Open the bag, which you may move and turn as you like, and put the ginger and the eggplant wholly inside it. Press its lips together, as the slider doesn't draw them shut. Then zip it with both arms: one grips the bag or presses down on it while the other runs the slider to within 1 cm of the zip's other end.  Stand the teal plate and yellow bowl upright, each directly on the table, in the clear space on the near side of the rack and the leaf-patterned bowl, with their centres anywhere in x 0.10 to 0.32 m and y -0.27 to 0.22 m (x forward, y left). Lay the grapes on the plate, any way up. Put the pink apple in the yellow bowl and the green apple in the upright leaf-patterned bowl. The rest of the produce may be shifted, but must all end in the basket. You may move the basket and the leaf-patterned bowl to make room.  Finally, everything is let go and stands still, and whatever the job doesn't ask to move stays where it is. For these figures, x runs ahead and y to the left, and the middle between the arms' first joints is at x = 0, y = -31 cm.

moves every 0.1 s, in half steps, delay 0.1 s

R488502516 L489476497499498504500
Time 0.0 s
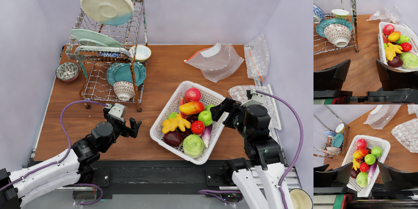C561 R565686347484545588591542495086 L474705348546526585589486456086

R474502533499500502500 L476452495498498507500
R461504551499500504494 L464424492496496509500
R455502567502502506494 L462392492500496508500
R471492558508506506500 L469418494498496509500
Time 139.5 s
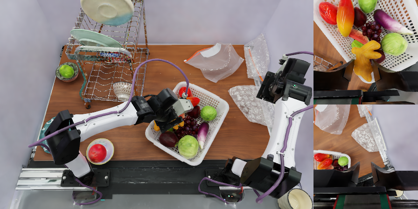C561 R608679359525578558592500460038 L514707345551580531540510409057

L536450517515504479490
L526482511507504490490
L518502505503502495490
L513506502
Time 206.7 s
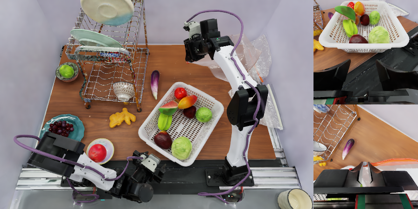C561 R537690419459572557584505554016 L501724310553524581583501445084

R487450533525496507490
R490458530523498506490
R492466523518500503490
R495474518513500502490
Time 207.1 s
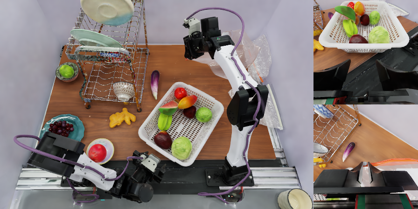C561 R535687421457567561583503556016 L501724310553524581583501445084

R496482509509500502490
R499490504
hold
R501504498
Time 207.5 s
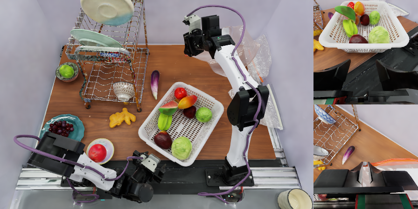C561 R534683423456563564583500556016 L501724310553524581583501445084

R501510498
R501512498
R501512498
R501512498
R501512498
R501512498
R501510498
R503496489496498499490 L503510503
R503482480496494499490 L509522508
R502468472496490499490 L515532514
R499452469500486500490 L518534520
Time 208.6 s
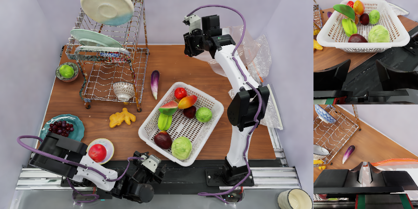C561 R535683422456564563582501557016 L502726309553525581583502445084

R501444466501484502490 L522526531
R501442462501484502490 L525520536
R503440462501484502490 L524512541
R505438461501484502490 L526506540
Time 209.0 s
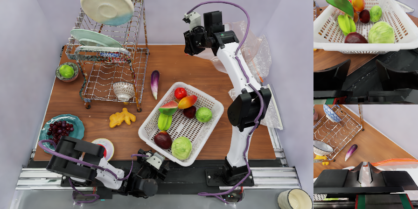C561 R534677419452564560578500562016 L506731314551525582584503446084

R507454469498488501490 L528498540499506498500
R505470476498492501490 L532494539499506498500
R505488482496494501490 L542492544
R507500488 L554490549501504496500
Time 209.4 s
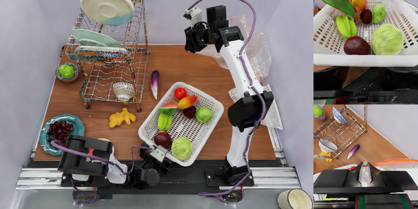C561 R533670416448563558575500567016 L508732321551527582584503447084

R508498491 L567488549500496494500
R507496494 L575484543502488493500
R507494496 L581482535502482493500
R508492500 L575488530501476496500
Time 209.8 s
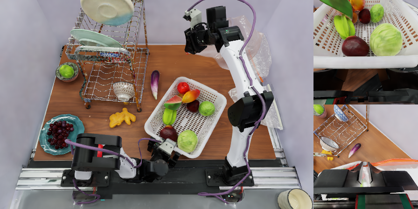C561 R533671414447564556573501568016 L520732328549526583586502449084

R506492500 L562496534502468499500
R504492501 L551500539501462502500
R500496500 L545502545502460501500
R498496501 L535504550502458501500
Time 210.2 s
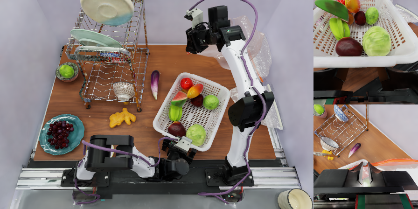C561 R534670414447564556573502568016 L532731330541526588591501458084

L525504555503462503500
L515504558503466503500
L502502570503474503500
L494502581503480503500
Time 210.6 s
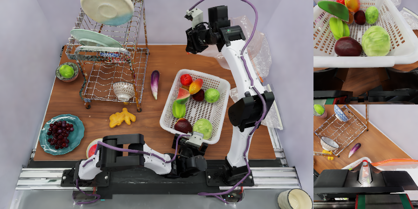C561 R534670414447564556573502568016 L542731336528527592596501470084

L492500586505484503500
L496498578504488501500
L505492565504494499500
L510490543
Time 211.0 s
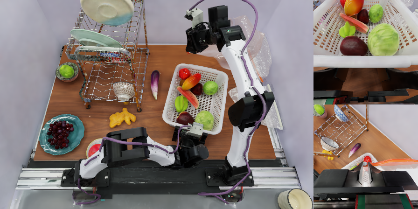C561 R534670414447563556573502568016 L540733347521526594597503477084

L512488534
L513488532
L512490534
L512490534
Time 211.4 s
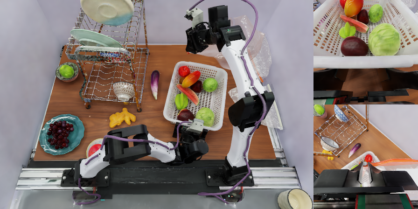C561 R534670414447563556573502568016 L541733351521526594597504477084

L512490534
L511490532
L511490532
L510488526
